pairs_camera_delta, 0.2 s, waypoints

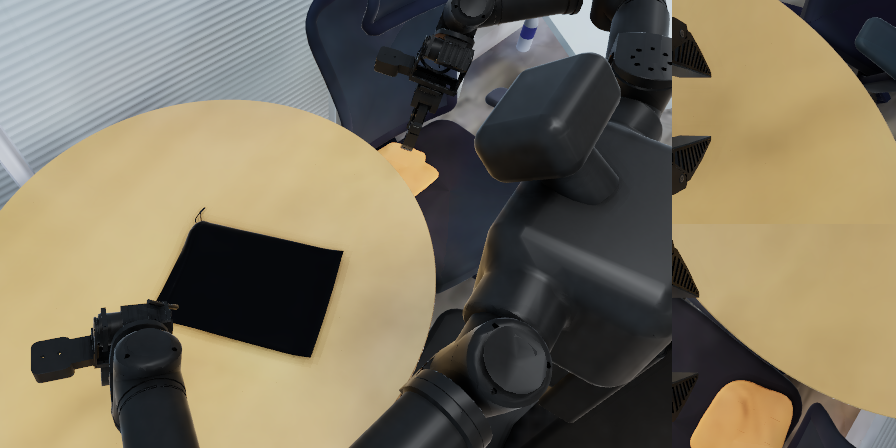R 169 -199 1236, -16 53 83, 28 -79 55, 60. L -360 280 893, -30 63 72, -30 -78 55, 48. Camera 1008, 0 -57 -82

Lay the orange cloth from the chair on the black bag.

R: position x=+24 y=-9 z=+9 rotation rx=+0.0 ry=+3.6 rz=+5.0 grip=+1 | L: position x=+1 y=+3 z=-8 rotation rx=+0.6 ry=+1.2 rz=+0.9 grip=+1
